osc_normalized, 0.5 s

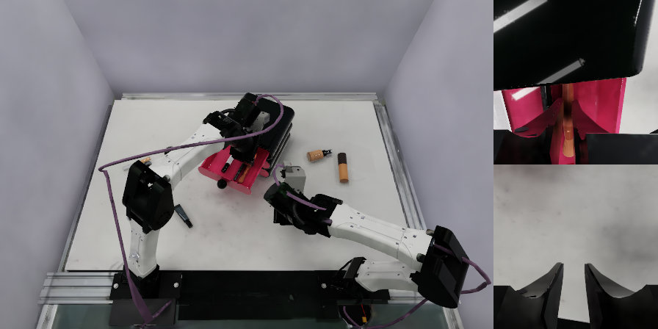R 194 -92 118, 59 16 -79, 7 -99 -15, 20. L 354 -2 150, 29 -35 -89, -46 -87 20, 11. Camera -147 7 965, 51 0 -86, 0 -100 0

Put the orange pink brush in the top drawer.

[0.000, 0.000, 0.000, 0.000, 0.000, 0.000, 0.08, -0.005, -0.013, 0.007, -0.008, -0.003, -0.004, 0.42]
